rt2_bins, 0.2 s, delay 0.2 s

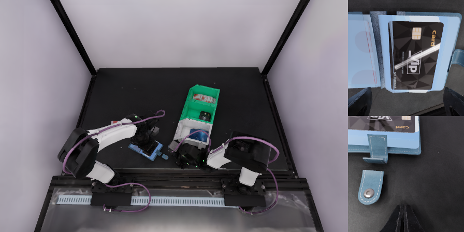R 156 23 13, 38 65 -66, 88 -48 3, 0. L 176 162 57, -1 -2 -100, -47 -88 3, 69. Camera -182 -3 965, 51 3 -86, 2 -100 -2

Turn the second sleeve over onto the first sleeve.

0 129 133 136 136 126 128 255 128 128 128 128 129 128 50
